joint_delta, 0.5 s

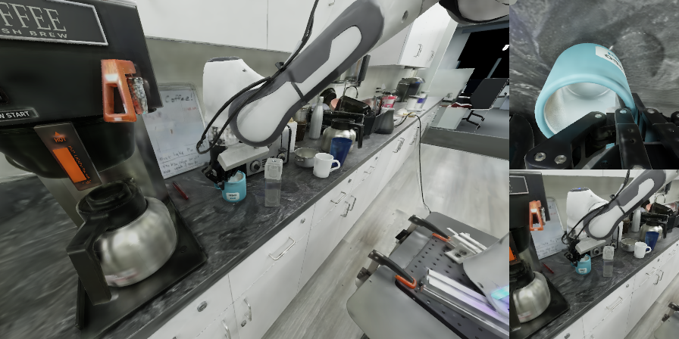R joints 28 32 13 -98 -18 140 40, 563 444 67, 20 4 -98, -18 98 0, 8. Camera 130 583 368, 75 -45 -49, -52 -85 -2

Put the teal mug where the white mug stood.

R501500499500497500504530
